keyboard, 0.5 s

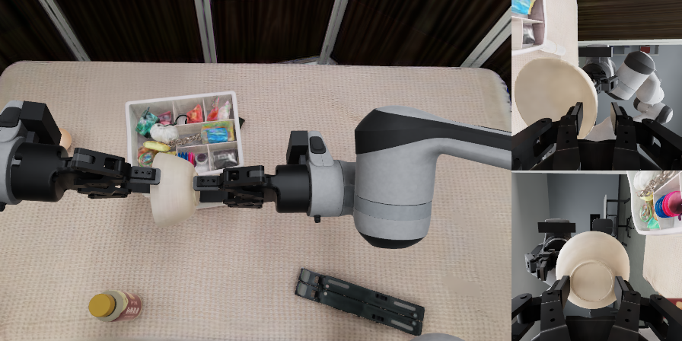R -75 537 178, -100 -1 -2, -1 100 -1, 50. L -150 477 171, 97 25 0, 25 -97 0, 34. Camera 841, 0 93 36, 100 0 0

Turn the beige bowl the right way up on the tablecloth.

R> x40 L> x1
